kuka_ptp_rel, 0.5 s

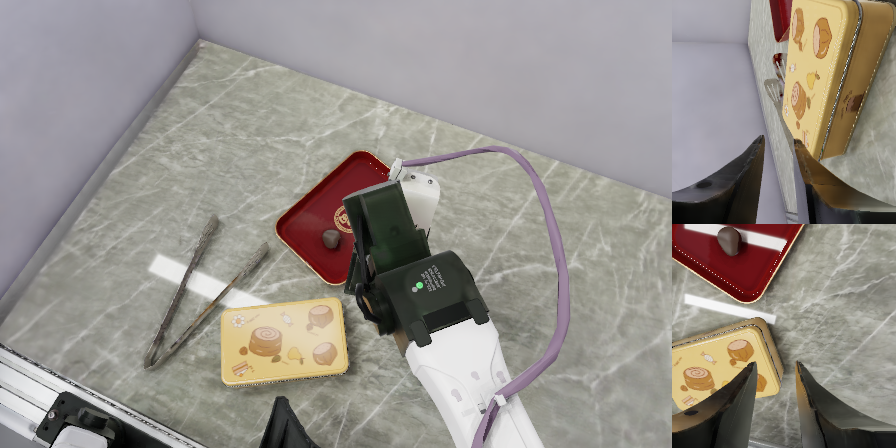R joints 43 118 113 -57 9 30, 355 26 174, 45 21 -87, 23 -97 -12, 30. L joints -87 116 73 -82 -68 -46, 152 63 120, 92 26 -31, -25 -23 -94, 25. Camera 167 -7 773, 36 17 -92, 41 -91 -1

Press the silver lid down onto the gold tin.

R: PTP_REL {A1 -0.01, A2 0.07, A3 0.36, A4 -0.15, A5 -0.34, A6 -0.32}
R: GRIP(30.4)
L: GRIP(25.5)
